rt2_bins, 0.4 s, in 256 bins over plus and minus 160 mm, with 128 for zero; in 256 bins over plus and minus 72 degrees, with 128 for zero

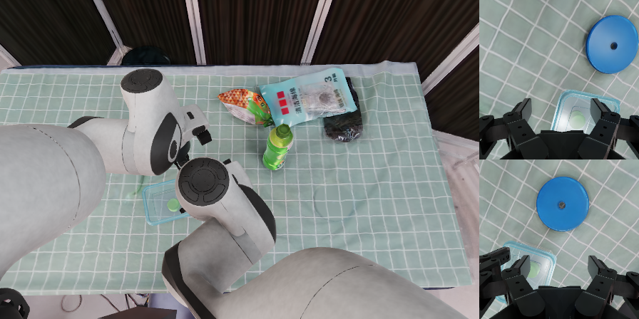R 344 67 130, 11 8 -99, -80 -58 -13, 72. L 447 141 99, -11 -8 -99, -81 -57 14, 73. Camera 192 -10 842, 37 1 -93, 8 -100 2

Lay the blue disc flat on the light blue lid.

0 127 112 113 117 123 186 37 132 75 125 140 133 185 36
